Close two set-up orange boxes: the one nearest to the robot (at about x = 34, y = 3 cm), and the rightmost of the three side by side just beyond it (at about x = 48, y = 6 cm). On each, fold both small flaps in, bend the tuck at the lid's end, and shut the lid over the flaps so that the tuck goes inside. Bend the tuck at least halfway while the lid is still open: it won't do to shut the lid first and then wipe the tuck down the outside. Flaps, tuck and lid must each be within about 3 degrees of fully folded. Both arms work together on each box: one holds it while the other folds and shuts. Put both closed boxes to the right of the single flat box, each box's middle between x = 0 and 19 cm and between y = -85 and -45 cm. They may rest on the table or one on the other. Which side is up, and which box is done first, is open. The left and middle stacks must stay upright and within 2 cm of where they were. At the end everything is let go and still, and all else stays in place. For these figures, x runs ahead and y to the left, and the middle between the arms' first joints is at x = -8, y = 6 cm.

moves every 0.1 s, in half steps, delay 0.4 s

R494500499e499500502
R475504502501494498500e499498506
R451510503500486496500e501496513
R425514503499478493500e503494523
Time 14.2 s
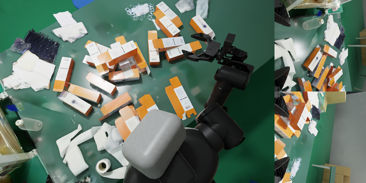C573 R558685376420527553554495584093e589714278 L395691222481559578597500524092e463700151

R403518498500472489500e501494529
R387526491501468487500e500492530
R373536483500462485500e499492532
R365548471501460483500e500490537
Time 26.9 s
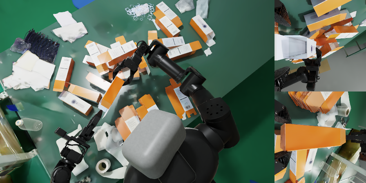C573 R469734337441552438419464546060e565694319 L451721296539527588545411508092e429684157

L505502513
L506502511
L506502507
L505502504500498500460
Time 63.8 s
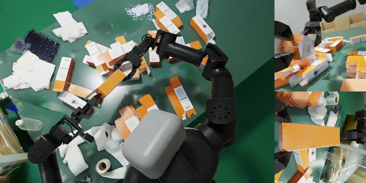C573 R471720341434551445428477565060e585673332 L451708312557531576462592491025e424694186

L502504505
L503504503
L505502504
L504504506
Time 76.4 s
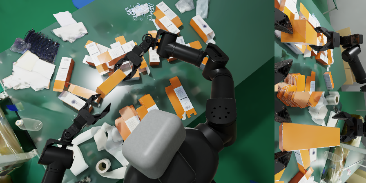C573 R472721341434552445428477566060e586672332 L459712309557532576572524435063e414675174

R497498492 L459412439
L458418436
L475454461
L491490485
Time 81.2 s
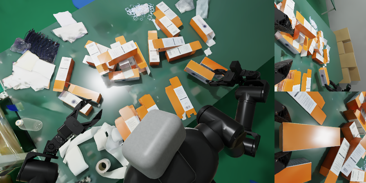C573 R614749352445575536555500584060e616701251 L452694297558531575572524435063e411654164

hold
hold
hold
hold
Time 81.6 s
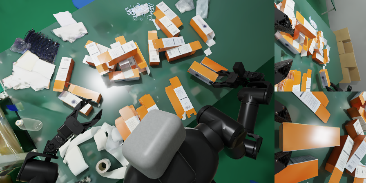C573 R618749351447577536557500582060e616700249 L452694297558531575572524435063e411654164

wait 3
R500512500
R500524500
R498532499e513488495
R498522499e518484493
R500524496
R498526499
R497530501
R497522501
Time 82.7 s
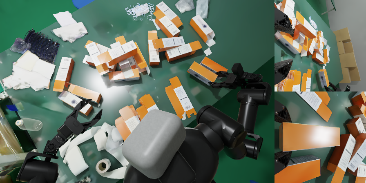C573 R618753351447576537558500582060e617700248 L452694297558531575572524435063e411654164

R497522501e511490500
R497526501e513488501
R499532497
R496524498
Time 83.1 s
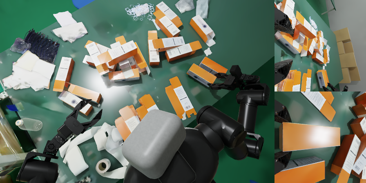C573 R618758350448577537557500582060e618699248 L452694297558531575572524435063e411654164

R497510501500498500521
R497502503500498500521
R498500504500500500518
R497498503500500500508
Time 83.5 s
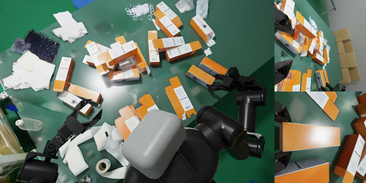C573 R618763350448577537557500582060e619698248 L452694297558531575572524435063e411654164

hold
hold
hold
hold
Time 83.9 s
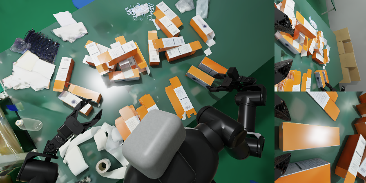C573 R618764350448577537557500582079e619698249 L452694297558531575572524435063e411654164

R505456493
R513410486
R521384481e532458466
R520386478e534452467
R515432485
R508476497
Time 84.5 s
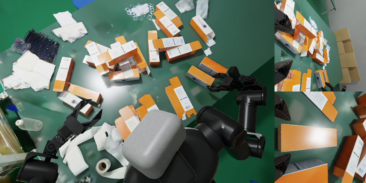C573 R618759349447577536557501582080e620697247 L452694297558531575572524435063e411654164

hold
hold
hold
hold
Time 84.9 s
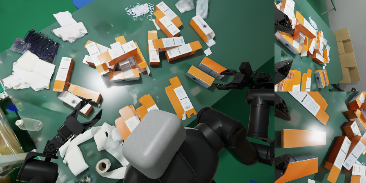C573 R621741347448577537557500582080e624690243 L452694297558531575572524435063e411654164

hold
hold
hold
hold
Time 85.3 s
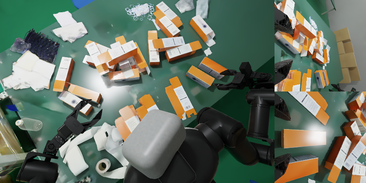C573 R621742347448577537557500582080e624690243 L452694297558531575572524435063e411654164

hold
hold
hold
hold
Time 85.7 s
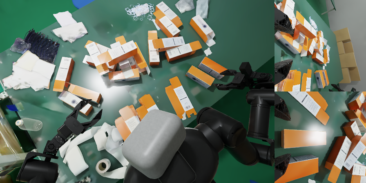C573 R621742347448577537557500582080e624690243 L452694297558531575572524435063e411654164

hold
hold
hold
hold
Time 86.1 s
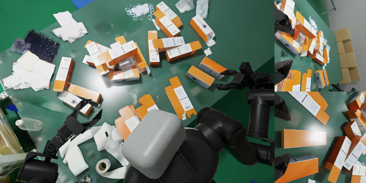C573 R621742346448577536557500582080e624690243 L452694297558531575572524435063e411654164

done
